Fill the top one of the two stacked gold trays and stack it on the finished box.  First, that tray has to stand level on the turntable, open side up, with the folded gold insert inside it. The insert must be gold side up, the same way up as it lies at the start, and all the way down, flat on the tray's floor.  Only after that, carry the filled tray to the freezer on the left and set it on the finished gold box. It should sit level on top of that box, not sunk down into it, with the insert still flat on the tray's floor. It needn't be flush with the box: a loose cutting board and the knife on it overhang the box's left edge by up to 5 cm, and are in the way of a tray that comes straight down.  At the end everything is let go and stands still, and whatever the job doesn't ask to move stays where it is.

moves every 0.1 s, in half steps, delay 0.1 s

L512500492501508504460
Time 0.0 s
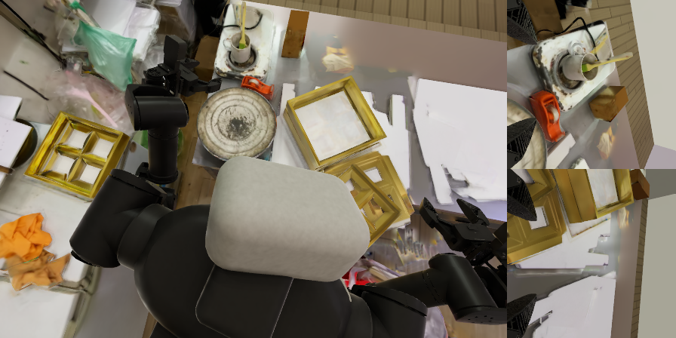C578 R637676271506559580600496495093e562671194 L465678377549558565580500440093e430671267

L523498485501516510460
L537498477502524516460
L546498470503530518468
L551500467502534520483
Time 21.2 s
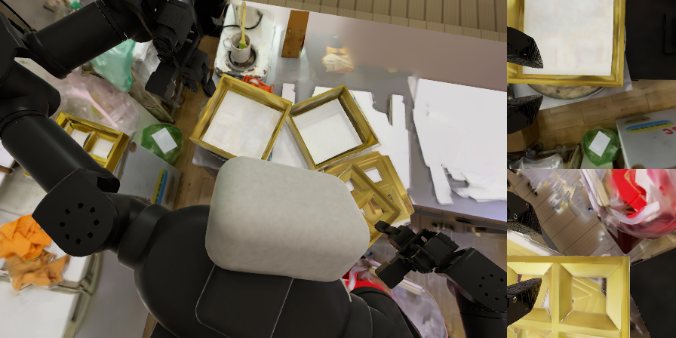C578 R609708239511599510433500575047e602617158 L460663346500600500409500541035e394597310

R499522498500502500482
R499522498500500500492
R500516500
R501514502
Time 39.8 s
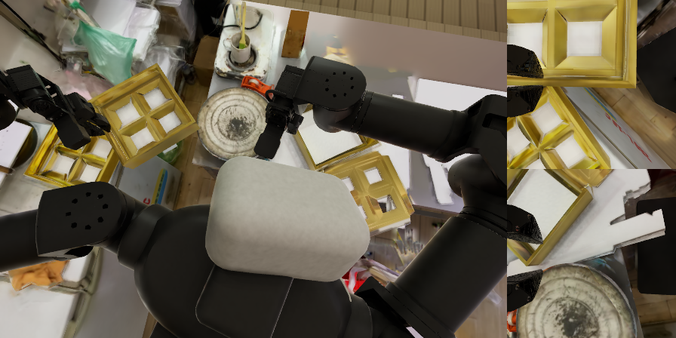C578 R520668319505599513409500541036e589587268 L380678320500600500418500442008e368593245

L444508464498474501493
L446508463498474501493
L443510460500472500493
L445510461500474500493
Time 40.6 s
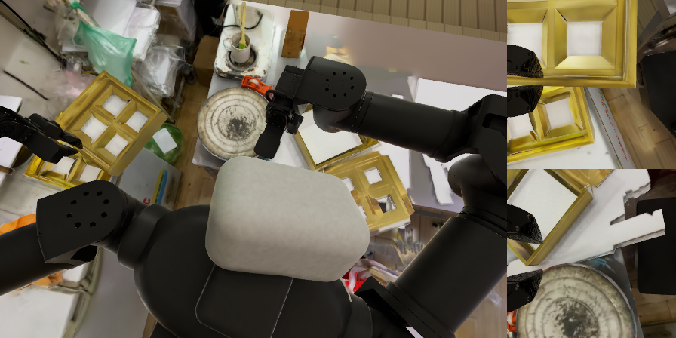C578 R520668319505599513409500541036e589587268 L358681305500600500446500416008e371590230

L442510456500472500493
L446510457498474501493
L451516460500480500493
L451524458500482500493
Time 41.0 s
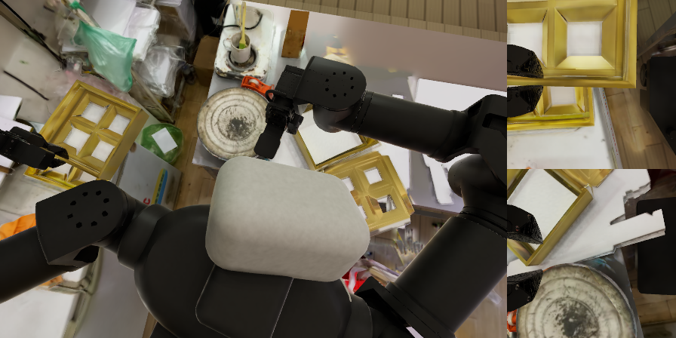C578 R520668319505599513409500541036e589587268 L348683298500600500460501408008e372590226

L450524454498482501493
L463526465498490501493
L473526472
L481524476e501498502
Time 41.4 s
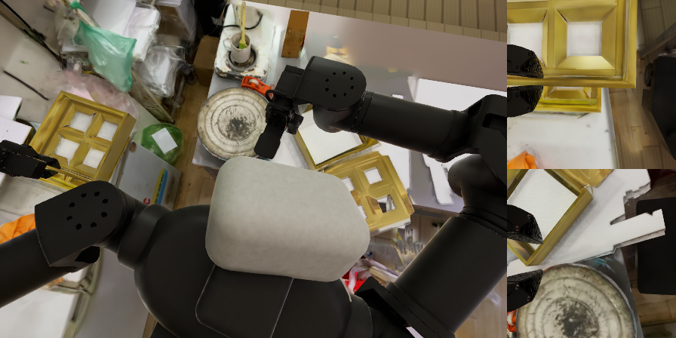C578 R520668319505599513409500541036e589587268 L340688290500600500467500406008e373591224

L484520482e499496502
L486516481
L490512486
L494512493
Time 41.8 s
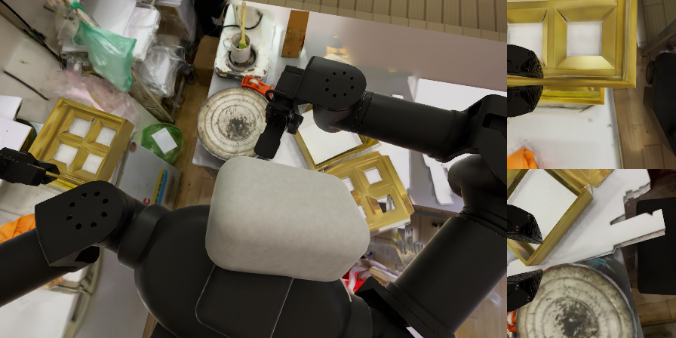C578 R520668319505599513409500541036e589587268 L338690287500600500468500405008e372591224

L497514497
L498514499
L497514497
L497514497
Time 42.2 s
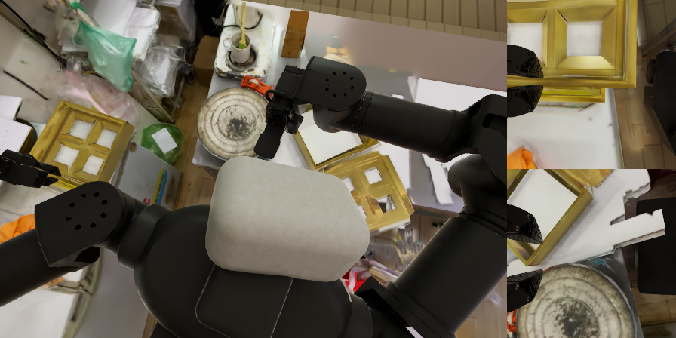C578 R520668319505599513409500541036e589587268 L337693287500600500468500405008e372592225

L498510499
L498506499
L498504499
hold
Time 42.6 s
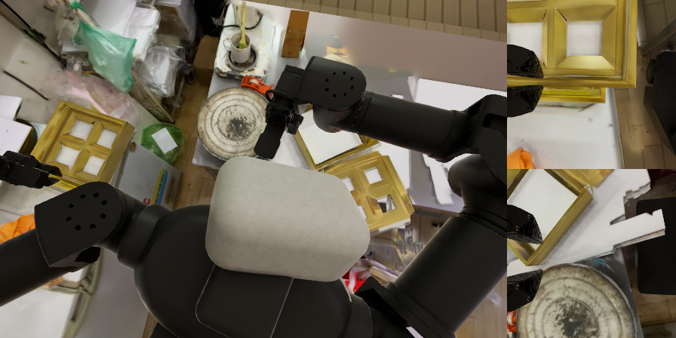C578 R520668319505599513409500541036e589587268 L337694286500600500468500405008e372593225

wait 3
L499502498500500500519
L500502500500500500519
L500502500500500500516
L500500500500500500507
hold
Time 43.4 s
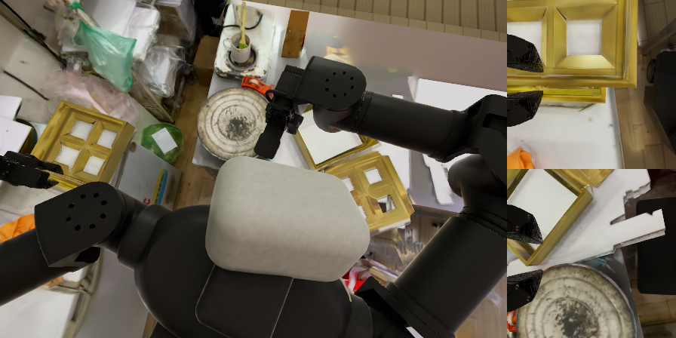C578 R520668319505599513409500541036e589587268 L337694286500600500467500405025e372593225

hold
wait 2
L500466500
L500434500
L496406499501502502525
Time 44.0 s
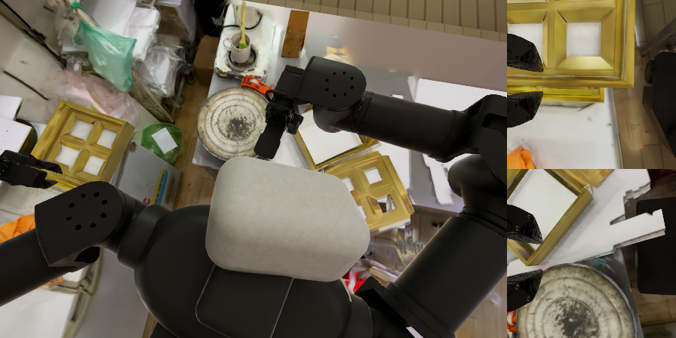C578 R520668319505599513409500541036e589587268 L337688286501600500468500405025e373590224

L496394499501502502525
L496400501501500502519
L496412499501500502507e515442502
L498452499e509462504
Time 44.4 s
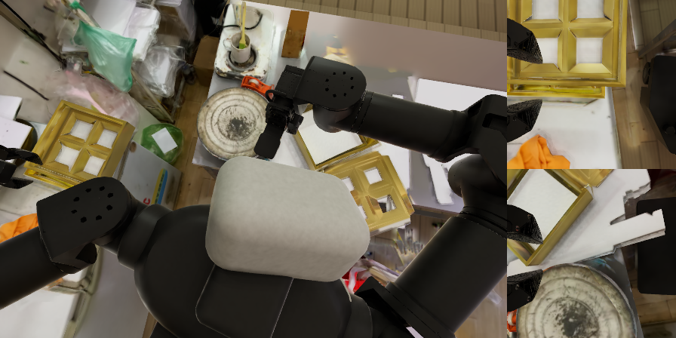C578 R520668319505599513409500541036e589587268 L338669287501600500467501405049e375581223

L495484497
hold
hold
hold
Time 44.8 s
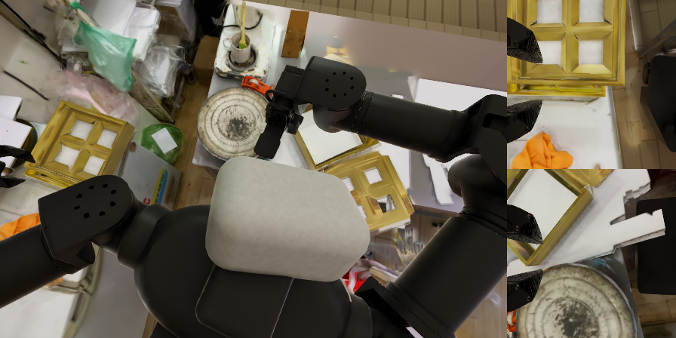C578 R520668319505599513409500541036e589587268 L337667286500600500467500405049e376578223

hold
hold
hold
hold
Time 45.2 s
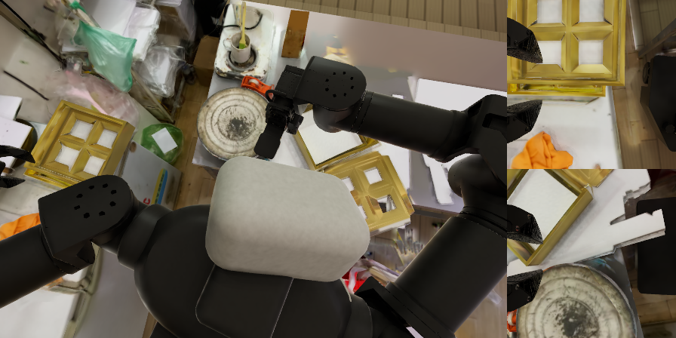C578 R520668319505599513409500541036e589587268 L337667286500600500467500405049e376578223

hold
hold
hold
hold
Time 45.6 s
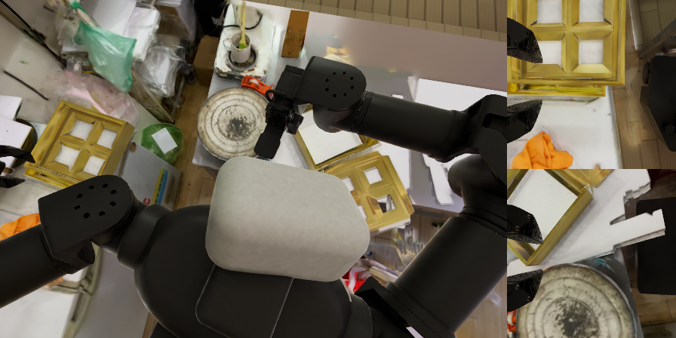C578 R520668319505599513409500541036e589587268 L337667286500600500467500405049e376578223

hold
hold
hold
hold
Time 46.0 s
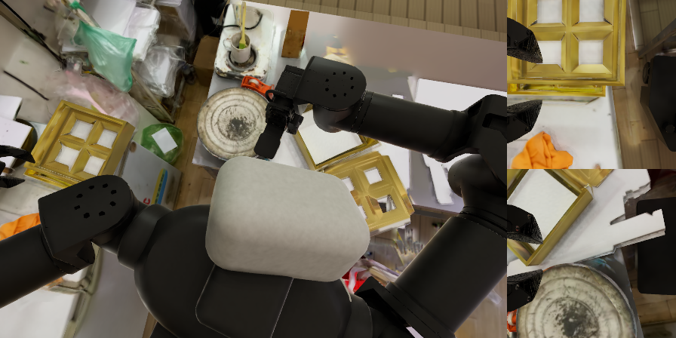C578 R520668319505599513409500541036e589587268 L337667286500600500467500405049e376578223

done
